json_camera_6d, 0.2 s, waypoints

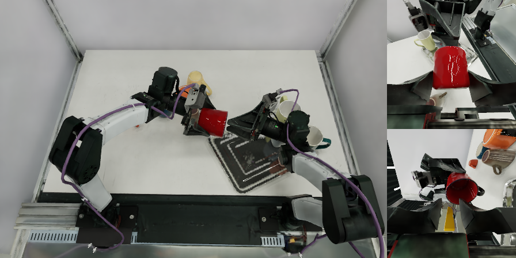R 121 -16 840, -89 -38 24, 8 37 92, 50. L 54 -25 879, 94 33 9, -27 89 -37, 86. Camera 940, -2 -49 -87
{"right": {"position": [0.121, -0.016, 0.840], "rotation": [0.442, -0.844, 0.303, 0.083, 0.375, 0.923], "gripper": 0.050}, "left": {"position": [0.054, -0.025, 0.879], "rotation": [0.206, -0.324, -0.923, -0.275, 0.886, -0.373], "gripper": 0.086}}

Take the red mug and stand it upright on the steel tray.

{"right": {"position": [0.088, -0.039, 0.837], "rotation": [0.461, -0.862, 0.211, 0.101, 0.287, 0.952], "gripper": 0.050}, "left": {"position": [0.054, -0.025, 0.879], "rotation": [0.206, -0.324, -0.923, -0.275, 0.886, -0.373], "gripper": 0.045}}
